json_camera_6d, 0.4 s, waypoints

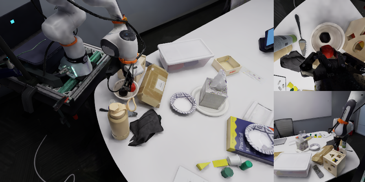R -39 -23 973, 0 62 78, 24 -76 60, 49. Camera 834, 0 -62 -79
{"arm": {"position": [-0.039, -0.023, 0.973], "rotation": [-0.970, -0.191, 0.151, 0.244, -0.758, 0.605], "gripper": 0.049}}

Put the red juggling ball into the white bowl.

{"arm": {"position": [-0.039, -0.003, 1.000], "rotation": [-0.970, -0.197, 0.143, 0.243, -0.762, 0.601], "gripper": 0.009}}
